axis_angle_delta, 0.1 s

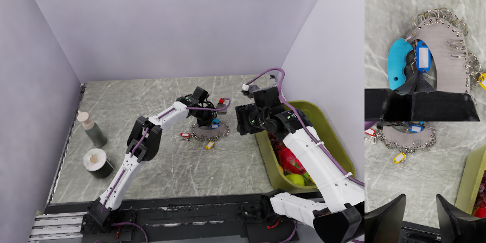R 266 -228 234, 63 15 -77, 22 -98 -1, 45. L 425 -138 21, 5 -70 -71, -100 -5 -2, 0. Camera -141 19 881, 57 -2 -82, -6 -100 -2

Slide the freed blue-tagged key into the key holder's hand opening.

right position: 0.0 0.0 0.0; gripper: 4.6
left position: -0.7 2.4 -0.4; rotation: 0.78 0.60 0.16 3.3
